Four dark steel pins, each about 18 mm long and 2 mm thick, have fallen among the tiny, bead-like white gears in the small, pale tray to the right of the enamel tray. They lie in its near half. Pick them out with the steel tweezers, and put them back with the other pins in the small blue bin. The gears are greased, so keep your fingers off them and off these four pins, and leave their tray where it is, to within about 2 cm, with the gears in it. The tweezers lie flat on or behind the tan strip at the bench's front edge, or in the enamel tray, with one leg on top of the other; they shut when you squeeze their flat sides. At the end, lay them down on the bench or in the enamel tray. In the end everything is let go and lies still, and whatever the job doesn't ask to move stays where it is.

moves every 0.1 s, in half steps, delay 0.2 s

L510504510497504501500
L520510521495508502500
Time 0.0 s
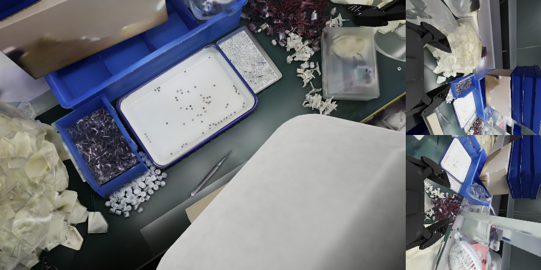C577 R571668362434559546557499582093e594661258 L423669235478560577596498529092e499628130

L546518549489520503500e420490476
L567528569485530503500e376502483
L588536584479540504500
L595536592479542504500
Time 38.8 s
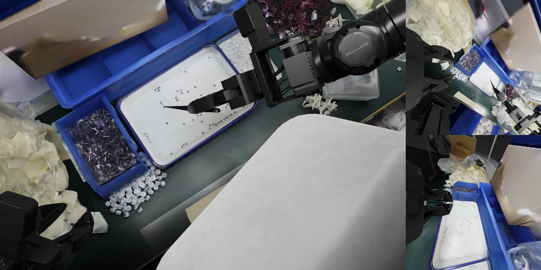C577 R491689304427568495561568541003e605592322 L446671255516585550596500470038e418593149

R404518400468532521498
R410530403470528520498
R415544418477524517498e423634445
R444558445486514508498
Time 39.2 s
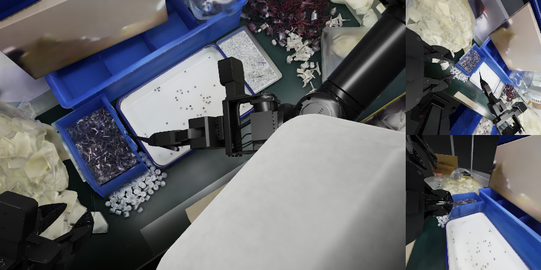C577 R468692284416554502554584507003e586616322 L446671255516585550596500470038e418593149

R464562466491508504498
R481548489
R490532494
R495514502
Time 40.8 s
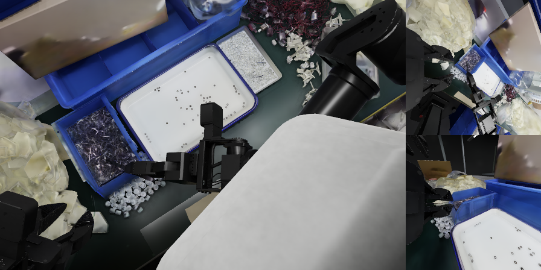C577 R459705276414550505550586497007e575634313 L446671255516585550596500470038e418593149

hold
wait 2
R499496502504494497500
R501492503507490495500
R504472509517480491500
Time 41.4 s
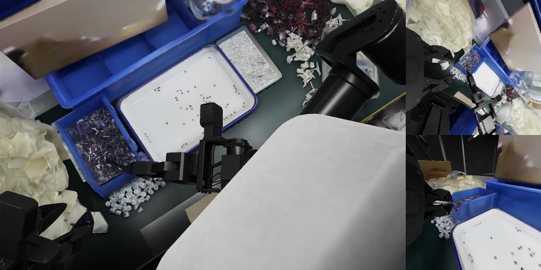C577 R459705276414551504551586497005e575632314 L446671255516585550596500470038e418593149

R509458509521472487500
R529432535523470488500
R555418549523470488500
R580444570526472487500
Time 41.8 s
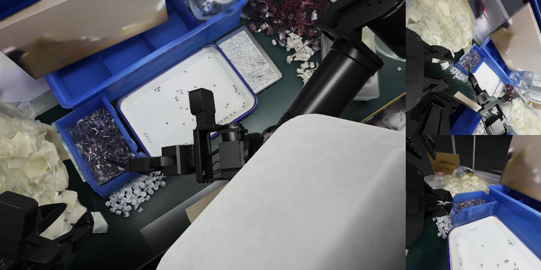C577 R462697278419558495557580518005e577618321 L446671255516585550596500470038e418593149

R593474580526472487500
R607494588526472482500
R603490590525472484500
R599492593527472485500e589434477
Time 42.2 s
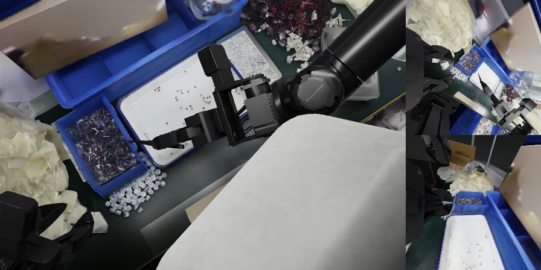C577 R481690291428568488557569545005e592596326 L446671255516585550596500470038e418593149

R600494595527472485500e581448470
R601496594527472485500
R598496594527472485500
R600498588528470483500
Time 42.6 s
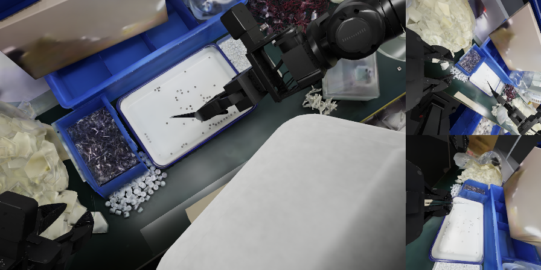C577 R500689305438577485552555566005e607584322 L446671255516585550596500470038e418593149

R600500588528470483500
R597504584525470484500
R597508584526468482500
R597514580528468483500
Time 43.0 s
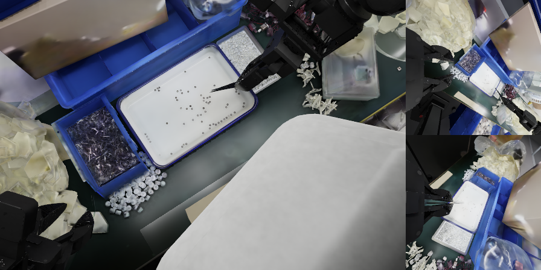C577 R523690323453587488536532588005e617578316 L446671255516585550596500470038e418593149

R596516574528468483500e533508477
R594522566524470481500
R584526563522472485500
R559542547516480488500
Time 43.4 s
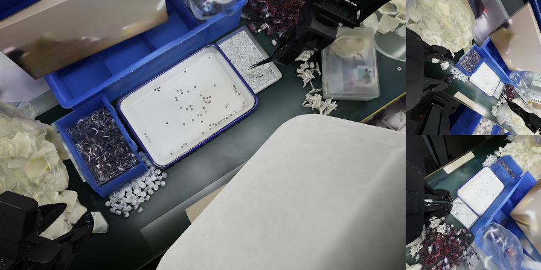C577 R543693338466594496515510598005e621578313 L446671255516585550596500470038e418593149

R535554527509488491500
R519548511504492493500
R512538500
R503518499
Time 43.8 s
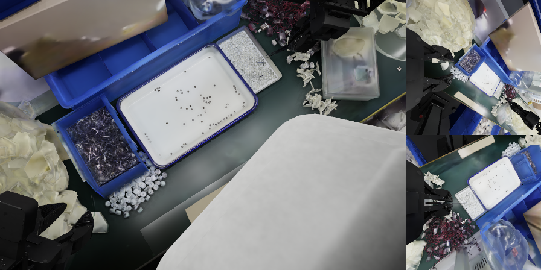C577 R551701346472596501503500600005e621579314 L446671255516585550596500470038e418593149

R503506499
hold
R503502502
R503502502
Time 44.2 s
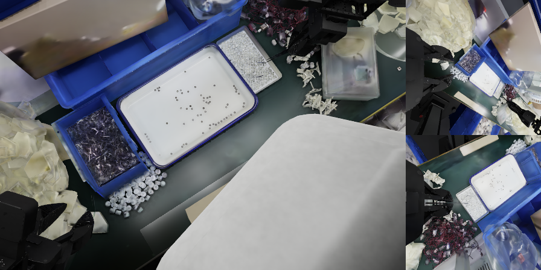C577 R551703345473596501503500600005e619579315 L446671255516585550596500470038e418593149

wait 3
R488504500
R476508502
R480514503
R495520502
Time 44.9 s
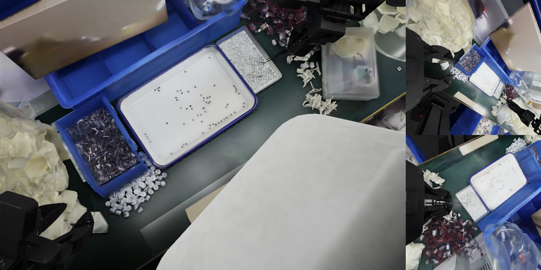C577 R549704346473596501504500600005e617579316 L446671255516585550596500470038e418593149

R501516498
R500508500
hold
hold
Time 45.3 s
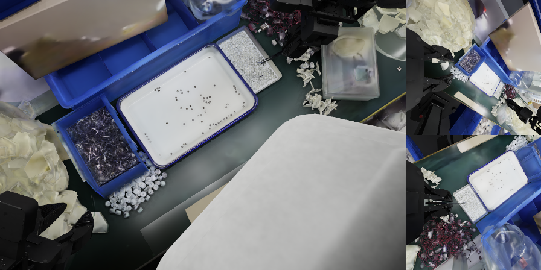C577 R548707346473596500503501600005e614580318 L446671255516585550596500470038e418593149

hold
hold
hold
R499500502
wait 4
R500502500
R500504500
R500504500
R500504500
hold
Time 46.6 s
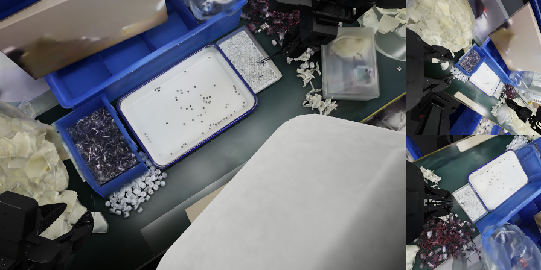C577 R548708346473596501503500600005e613580319 L446671255516585550596500470038e418593149

hold
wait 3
R500502500
R500502500500500500495
R500500500500500500495
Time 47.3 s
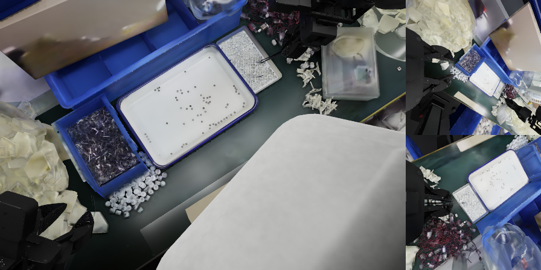C577 R548708346473596501503500600005e613580319 L446671255516585550596500470038e418593149

hold
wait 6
R500484500
R500468500
R479442484494508506498
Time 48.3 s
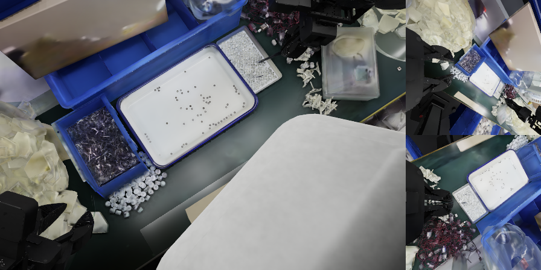C577 R548707346473596501503500600003e614580318 L446671255516585550596500470038e418593149

R464424470488518509498
R433440451479530518498
R414464440474538522498
R417482428468540521498
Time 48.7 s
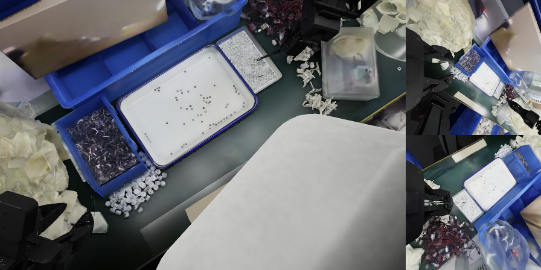C577 R540695341466594496517510598003e618578316 L446671255516585550596500470038e418593149

R416486425468540521498
R414488424468540521498
R414492417468540521498
R411496413468540521498
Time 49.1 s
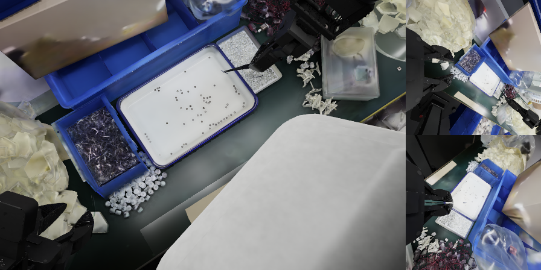C577 R524691328451586489540533586003e617580316 L446671255516585550596500470038e418593149

R410500406466538520498
R408506402466538520498
R404508398466538520498
R404514393466536520498
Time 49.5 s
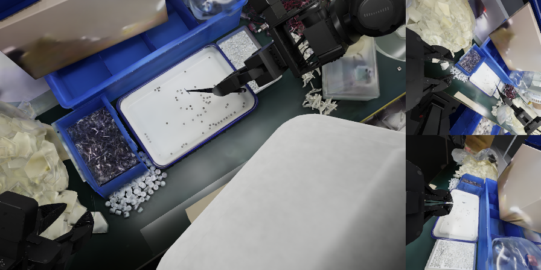C577 R501689312432572491556561556003e612588319 L446671255516585550596500470038e418593149

R403518391467534518498
R403520391465534517498
R400516389466534520498
R405526396470530517498
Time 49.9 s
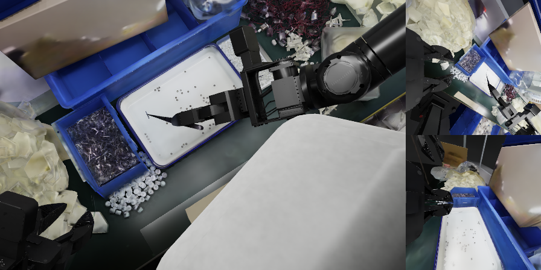C577 R482690297421561497558576528003e599601323 L446671255516585550596500470038e418593149

R410540399471526516498
R433556435483518509498
R458568456491508504498
R479554484e486546467
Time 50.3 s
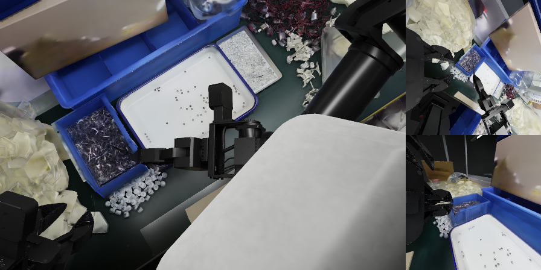C577 R463696279414551504551586501003e580625318 L446671255516585550596500470038e418593149

R491538491e498528478
R497516496
R499504497
hold
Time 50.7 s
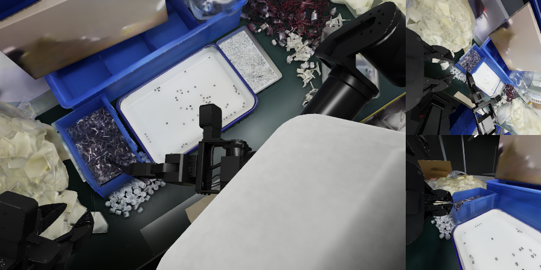C577 R458706275414550505550586497003e575634312 L446671255516585550596500470038e418593149

hold
R499500497500500500514
R499498497500500500505
hold
hold
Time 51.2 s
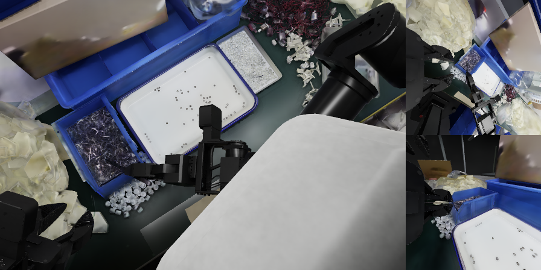C577 R458706275414550505550586497007e575635312 L446671255516585550596500470038e418593149

hold
hold
hold
R502496501504494497500
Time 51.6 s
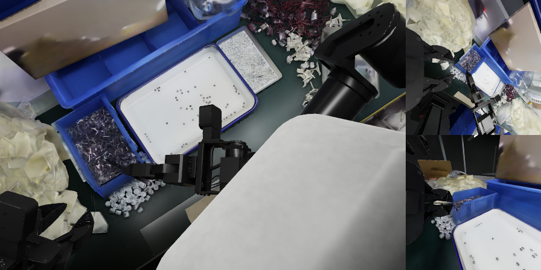C577 R458705275414550505550586497005e575633313 L446671255516585550596500470038e418593149

R503492504508488498500
R508468514517478494500
R514450519523468488500
R542430544526464490500
R571428565528464491500
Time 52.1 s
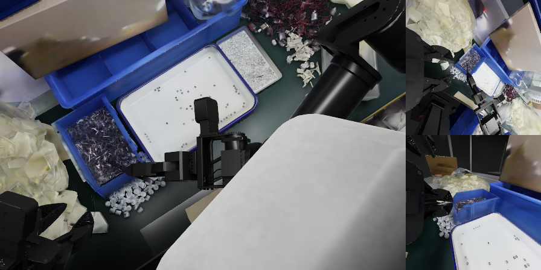C577 R460702275416554498554584510005e576626317 L446671255516585550596500470038e418593149

R598458583530464487500
R606478589532460488500
R613492598533460486500
R610492603533462486500e589420481
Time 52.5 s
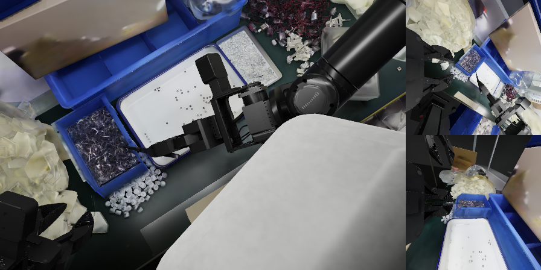C577 R479691287425564483551573546005e591600325 L446671255516585550596500470038e418593149

R608492602535462487500e578436475
R606492601535462487500
R606494596534460485500
R606496596533460486500
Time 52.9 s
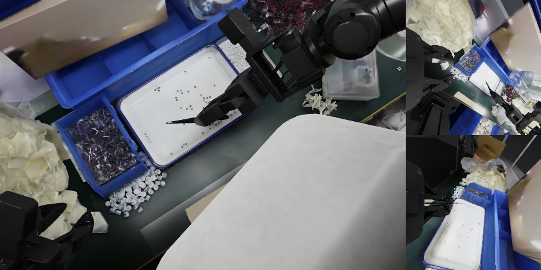C577 R503691304438575477538553576005e607584322 L446671255516585550596500470038e418593149

R604500593535458487500
R603504590534458485500
R601506582531458485500
R599510581533458486500e542502473
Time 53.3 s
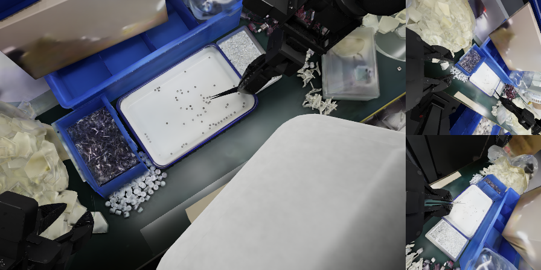C577 R525691321455587479513529595005e615578317 L446671255516585550596500470038e418593149

R599518574531460485500e542512473
R590520564528462486500
R564536545522470489500
R541552530516478493500
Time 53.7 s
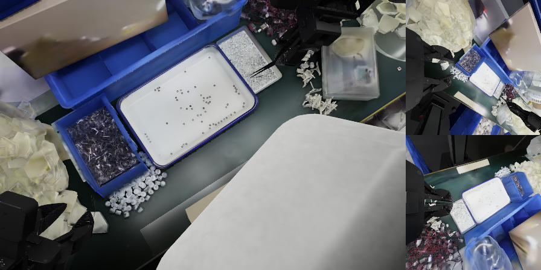C577 R543694335468594487487509599005e620578314 L446671255516585550596500470038e418593149

R524550511507490495500
R510538499
R502518497
R502504501
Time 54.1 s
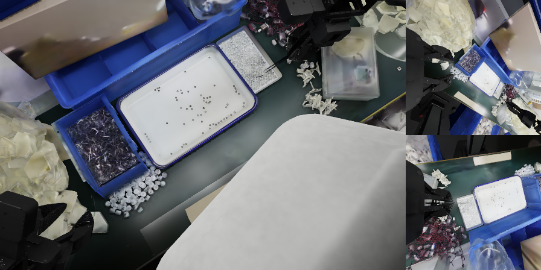C577 R550703341473596493474500596005e620579314 L446671255516585550596500470038e418593149

hold
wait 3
R496508503
R494514503
R496516500
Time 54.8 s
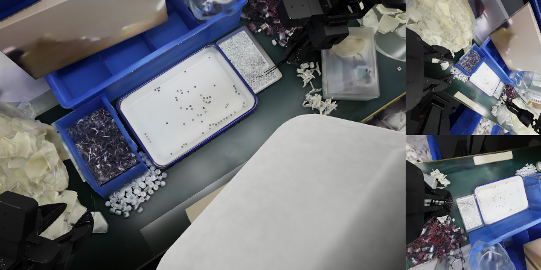C577 R550704341473596493474500597005e618580315 L446671255516585550596500470038e418593149

R498516499
R498510499
R501506498
hold
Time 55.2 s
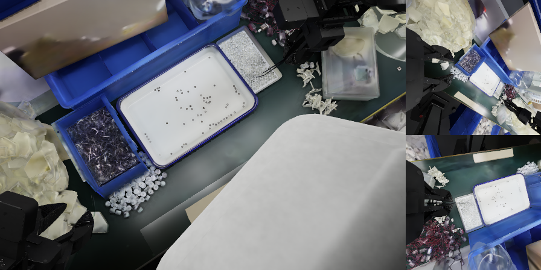C577 R549707341473596493474500597005e616580317 L446671255516585550596500470038e418593149

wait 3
R499502502
R499504502
R500504500
R500504500
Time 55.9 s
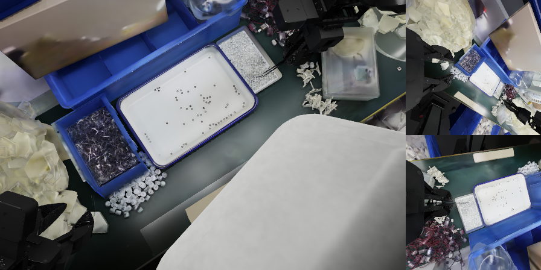C577 R549708341473596493474500597005e616580317 L446671255516585550596500470038e418593149

hold
hold
hold
hold
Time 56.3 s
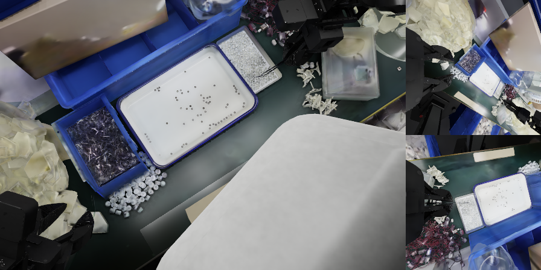C577 R549708341473596493474500597005e616581317 L446671255516585550596500470038e418593149

R500500500500500500495
R500500500500500500495
hold
hold
hold
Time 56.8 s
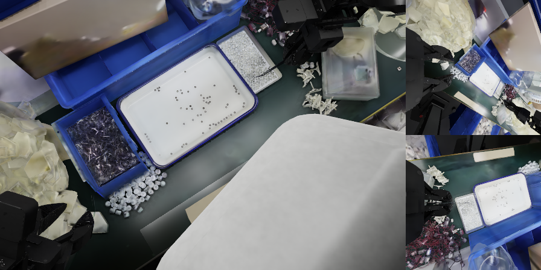C577 R549708341473596493474500597003e616580317 L446671255516585550596500470038e418593149

hold
R500486500
R500472500
R485444487505494503498
R470424476510490506498
R432434450520482513498
R408458435530474519498
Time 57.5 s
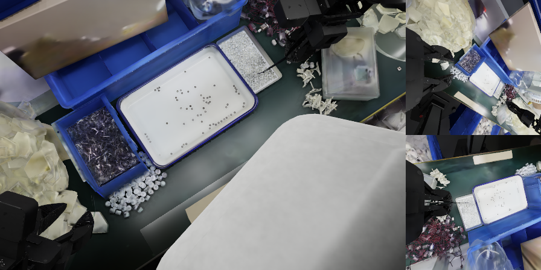C577 R547698339472596496471496596003e620579315 L446671255516585550596500470038e418593149

R401472415529470521498e492506507
R403478416530470519498e469504522
R401482415530470519498
R403486411529470518498
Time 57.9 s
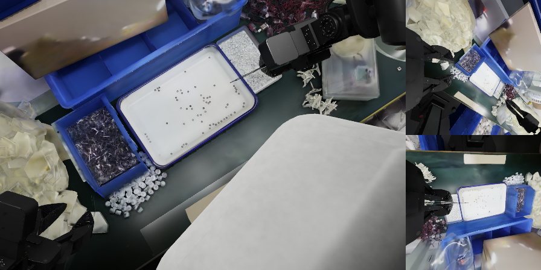C577 R530692329460591511459472587003e620578314 L446671255516585550596500470038e418593149

R405492412530472517498
R403496411530472517498
R400502409528470516498
R399506411526472515498
